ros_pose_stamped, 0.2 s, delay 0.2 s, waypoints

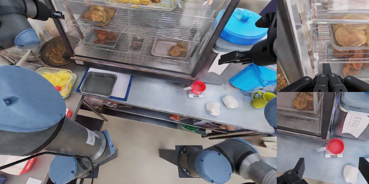R 375 -364 416, 47 -1 -88, 0 -100 1, 87. L 712 415 389, 75 -17 -64, -21 -98 1, 0. Camera 75 2 767, 43 0 -90, 0 -100 0
right_pose: {position: {x: 0.3747, y: -0.3644, z: 0.4156}, orientation: {x: 0.970, y: 0.000, z: 0.244, w: 0.008}}
right_gripper: {position: 0.0874}
left_pose: {position: {x: 0.7118, y: 0.4147, z: 0.3894}, orientation: {x: 0.902, y: -0.095, z: 0.419, w: 0.049}}
left_gripper: {position: 0.0000}

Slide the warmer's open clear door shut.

right_gripper: {position: 0.0875}
left_pose: {position: {x: 0.7121, y: 0.4189, z: 0.3904}, orientation: {x: 0.902, y: -0.096, z: 0.419, w: 0.048}}
left_gripper: {position: 0.0001}
